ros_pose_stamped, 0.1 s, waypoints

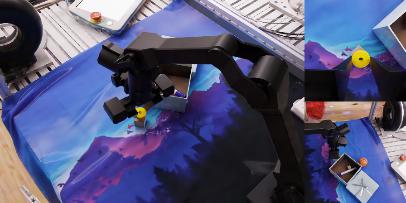R 408 125 58, 7 -1 -100, -11 -99 1, 33. Camera 46 397 711, 45 -40 -80, -64 -76 1
pose: {position: {x: 0.4083, y: 0.1253, z: 0.0583}, orientation: {x: 0.998, y: -0.056, z: 0.034, w: 0.005}}
gripper: {position: 0.0325}

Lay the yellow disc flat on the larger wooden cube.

pose: {position: {x: 0.4084, y: 0.1254, z: 0.0541}, orientation: {x: 0.998, y: -0.053, z: 0.032, w: 0.005}}
gripper: {position: 0.0268}
